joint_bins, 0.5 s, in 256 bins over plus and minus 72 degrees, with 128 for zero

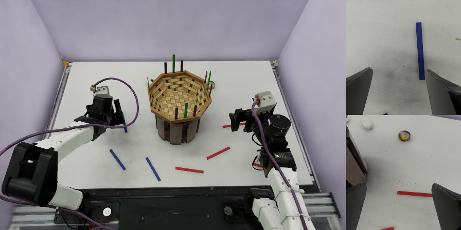R joints -4 42 30 -2 -17 -4, 301 -276 226, 95 23 -21, 24 -97 1, 84. L joints -17 83 45 -7 -18 -23, 361 241 92, 73 11 -67, 21 -98 6, 70. Camera -169 -10 927, 55 -1 -84, -1 -100 1

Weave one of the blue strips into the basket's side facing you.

135 138 175 84 96 114 39 122 152 156 101 134 118 94
